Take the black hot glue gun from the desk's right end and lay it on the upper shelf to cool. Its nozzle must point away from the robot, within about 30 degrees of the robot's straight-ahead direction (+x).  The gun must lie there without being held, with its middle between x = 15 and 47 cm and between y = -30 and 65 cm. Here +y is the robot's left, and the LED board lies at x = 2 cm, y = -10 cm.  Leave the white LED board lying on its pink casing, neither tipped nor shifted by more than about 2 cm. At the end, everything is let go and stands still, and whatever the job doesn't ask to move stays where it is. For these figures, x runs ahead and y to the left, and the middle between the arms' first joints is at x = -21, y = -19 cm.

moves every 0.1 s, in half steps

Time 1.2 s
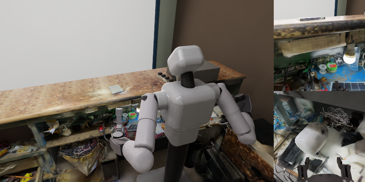C530 R651698536448560561576501565070e656670422 L470694483495526596600501505071e505636357

R524512495496510500500
R549524487490520497500
R573538479488528496500e509470468
R585542476485534495500e512464465
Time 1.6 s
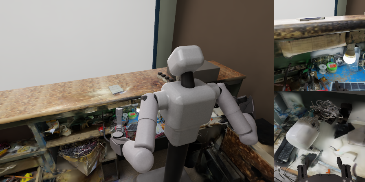C530 R662703534458564565585503552070e656668419 L470694483495526596600501505071e505636357

R590550467481534495500
R587544471483534496500
R590546472483536496500
R589546474485536495500
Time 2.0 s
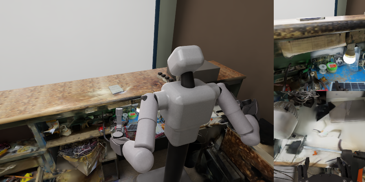C530 R680712528477573564596505528070e656666416 L470694483495526596600501505071e505636357

R589544474486536497500e501500502
R589544474486536497500e505504507
R585542476485532495500
R578538479486530497500
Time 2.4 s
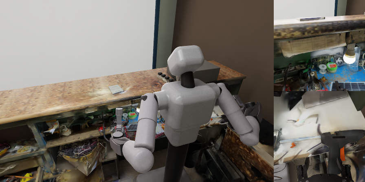C530 R696721524493579560600504506070e656667417 L470694483495526596600501505071e505636357

R563528485490526497500
R552522490492520497500
R528512495496510500500
R511502500
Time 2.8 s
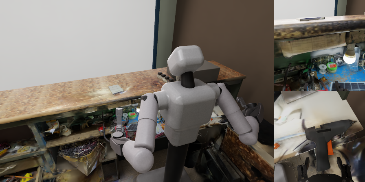C530 R706726521502583556600503492070e657668420 L470694483495526596600501505071e505636357

R502500499
R500500500
hold
R505518513503502501500
R512538525503502503500
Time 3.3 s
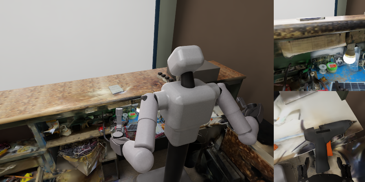C530 R707728522502583556599504491070e657670422 L470694483495526596600501505071e505636357

R510552535
R508554540
R500546537
R499536529
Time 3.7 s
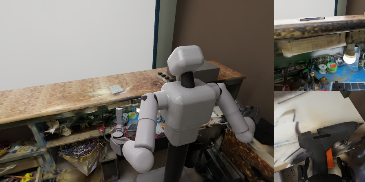C530 R709738529502582557599504490070e658673429 L470694483495526596600501505071e505636357

R498528522
R499522518
R500512511
R502504504
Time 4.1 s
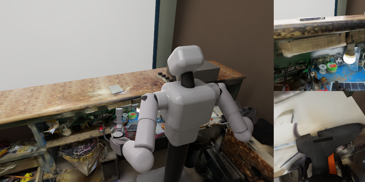C530 R709741532502582557599505490070e658675432 L470694483495526596600501505071e505636357

hold
hold
hold
R500500500502500499460
R500500500502500499460
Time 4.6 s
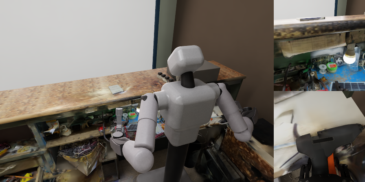C530 R709741532502582557599504491053e658675432 L470694483495526596600501505071e505636357

R499502498501500502460
R500500500501500502460
R500500500500500500460
R500500500500500500460
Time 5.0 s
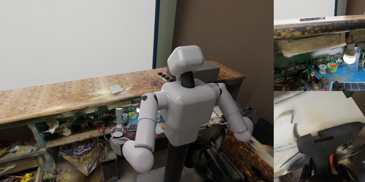C530 R709741532502582557599505491047e659674432 L470694483495526596600501505071e505636357

R500480500
R500460500
R502432504
R502418506
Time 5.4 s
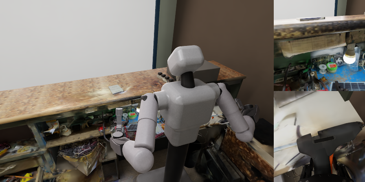C530 R708733531501582557599506490047e660673430 L470694483495526596600501505071e505636357

R502416506
R502424504
R502454504
R502480506
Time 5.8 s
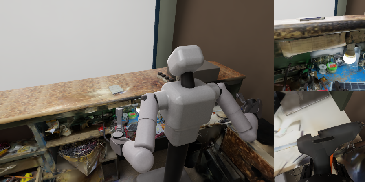C530 R709722531502582557599505490047e662670428 L470694483495526596600501505071e505636357

R499494503
R500494504
R500494504
R500494504
R499496503
R501496502
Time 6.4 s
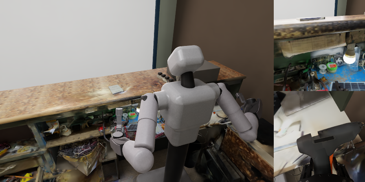C530 R709722532502582557599505491047e662670428 L470694483495526596600501505071e505636357

hold
hold
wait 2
R490460496507494501490
R480418489513486501490
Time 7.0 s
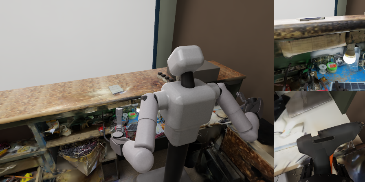C530 R707716532498580560600506494047e662669427 L470694483495526596600501505071e505636357

R475386486520484502490
R470376484526486505490
R467372488532490509490
R465374488535492512490
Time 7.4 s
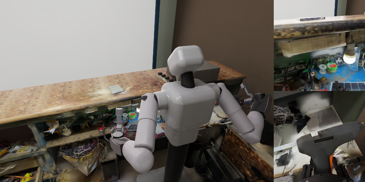C530 R699690530487565575599512507047e660666420 L470694483495526596600501505071e505636357

R462374492538492513490
R461376494538494515490e475504480
R458378498539496516490e475508486
R458386498539496516490
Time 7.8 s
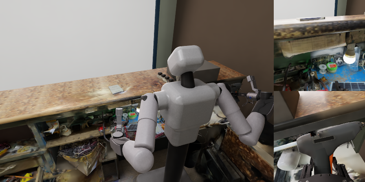C530 R691667530478543587597519515047e655667417 L470694483495526596600501505071e505636357

R453386502540494518490
R450386503541494520490e473528513
R447386507541492520490e475526517
R447394507537492517490
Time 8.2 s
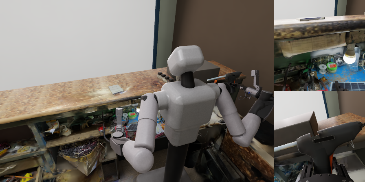C530 R679640531468509594592527529047e650674422 L470694483495526596600501505071e505636357

R439392510538490519490
R434390512540486518490
R429390516540482518490e489534558
R423392519537480517490e497528562
